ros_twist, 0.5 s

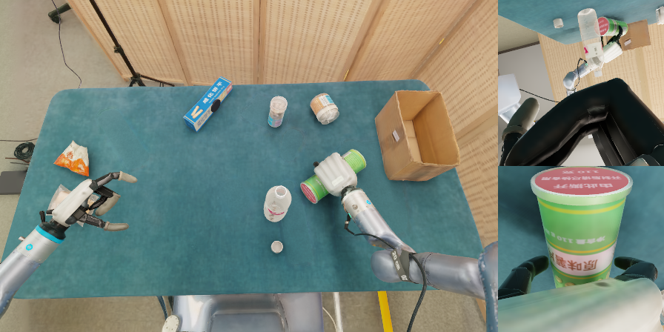R 489 -246 49, 20 -22 -95, 82 57 5, 72, tips 0 86 130, -8 144 142, -18 81 92, -32 81 77, -46 84 65. L 369 271 208, -7 -98 -17, 97 -10 21, 90, tips 9 72 137, 21 153 147, 26 73 91, 37 79 72, 53 79 64. Camera 221 -15 798, 37 2 -93, 1 -100 -1

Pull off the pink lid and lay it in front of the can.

right_twist: {linear: {x: 0.011, y: 0.045, z: 0.090}, angular: {x: 0.19, y: 0.04, z: -0.05}}
right_gripper: {position: 0.027}
right_thumb: {thumb_x: 0.000, thumb_y: 0.000, thumb_z: 0.000}
right_index: {index_x: 0.000, index_y: 0.000, index_z: 0.000}
right_middle: {middle_x: 0.000, middle_y: 0.000, middle_z: 0.000}
right_ring: {ring_x: 0.000, ring_y: 0.000, ring_z: 0.000}
right_little: {little_x: 0.000, little_y: 0.000, little_z: 0.000}
left_twist: {linear: {x: 0.000, y: 0.000, z: 0.000}, angular: {x: 0.00, y: 0.00, z: 0.00}}
left_gripper: {position: 0.096}
left_thumb: {thumb_x: 0.000, thumb_y: 0.000, thumb_z: 0.000}
left_index: {index_x: 0.000, index_y: 0.000, index_z: 0.000}
left_middle: {middle_x: 0.000, middle_y: 0.000, middle_z: 0.000}
left_ring: {ring_x: 0.000, ring_y: 0.000, ring_z: 0.000}
left_little: {little_x: 0.000, little_y: 0.000, little_z: 0.000}
